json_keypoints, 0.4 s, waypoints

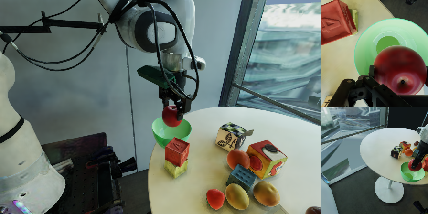R 440 56 142, 0 0 -100, -26 97 0, 72. Camera 226 -362 429, 33 81 -48, 93 -36 2
{"arm": {"points": [440.3, 55.9, 261.9, 452.2, 11.8, 141.8, 428.5, 100.4, 142.0]}}

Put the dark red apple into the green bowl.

{"arm": {"points": [440.6, 55.5, 212.1, 447.7, 30.8, 92.1, 434.2, 80.8, 92.2]}}
